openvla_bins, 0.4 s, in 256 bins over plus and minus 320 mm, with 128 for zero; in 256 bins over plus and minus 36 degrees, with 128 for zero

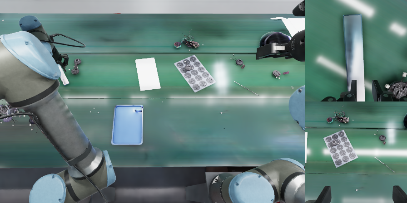R 366 -140 567, -3 -4 100, 100 -2 3, 88. L -498 -171 1011, -1 45 89, 86 -45 24, 25. Camera 872, 1 -45 -89

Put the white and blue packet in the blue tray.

128 128 128 128 128 128 255 125 127 129 129 127 125 74
